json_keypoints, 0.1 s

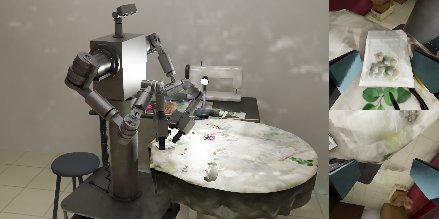R 297 -198 120, 0 0 -100, 49 -87 0, 81. L 266 40 41, -42 -51 -75, -78 62 1, 78. Camera 857 -1679 869, -32 88 -34, 94 34 0
{"right": {"points": [297.3, -198.5, 240.1, 272.3, -154.1, 120.2, 322.0, -242.2, 120.0]}, "left": {"points": [316.7, 101.5, 130.5, 227.8, 70.2, 41.5, 304.7, 9.1, 40.2]}}

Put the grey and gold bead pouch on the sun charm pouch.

{"right": {"points": [297.3, -198.5, 240.1, 272.1, -153.7, 120.2, 322.2, -242.6, 120.0]}, "left": {"points": [316.6, 101.5, 130.3, 226.2, 71.4, 41.3, 306.1, 8.0, 40.0]}}
